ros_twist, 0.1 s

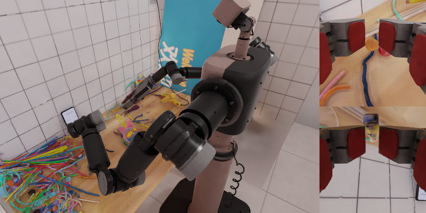R 644 -9 69, 62 37 -70, -51 86 0, 13. L 655 204 74, 60 -57 -56, -70 -72 -1, 17. Camera -169 702 788, 49 -67 -56, -81 -59 0

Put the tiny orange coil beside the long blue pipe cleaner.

right_twist: {linear: {x: 0.000, y: 0.000, z: 0.000}, angular: {x: 0.00, y: 0.00, z: 0.00}}
right_gripper: {position: 0.012}
left_twist: {linear: {x: 0.006, y: 0.015, z: -0.001}, angular: {x: 0.00, y: 0.00, z: 0.00}}
left_gripper: {position: 0.016}
